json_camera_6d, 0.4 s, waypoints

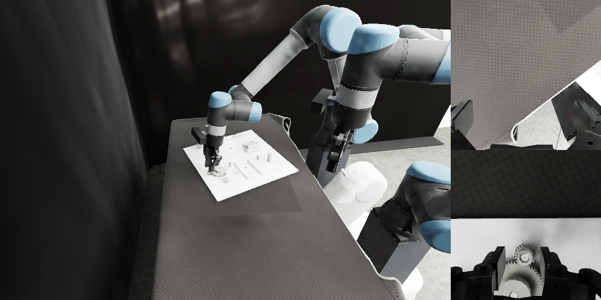R -65 64 1031, -16 86 48, -44 -50 75, 31. L 277 24 631, 1 82 57, 54 -49 69, 85. Camera 696, -1 -82 -57
{"right": {"position": [-0.065, 0.064, 1.031], "rotation": [-0.883, 0.089, -0.461, -0.440, -0.501, 0.745], "gripper": 0.031}, "left": {"position": [0.277, 0.024, 0.631], "rotation": [-0.843, -0.305, 0.444, 0.538, -0.485, 0.689], "gripper": 0.085}}

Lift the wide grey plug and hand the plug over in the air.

{"right": {"position": [-0.065, 0.047, 1.021], "rotation": [-0.742, -0.214, -0.636, -0.482, -0.489, 0.727], "gripper": 0.032}, "left": {"position": [0.277, 0.024, 0.632], "rotation": [-0.843, -0.304, 0.444, 0.538, -0.485, 0.689], "gripper": 0.085}}
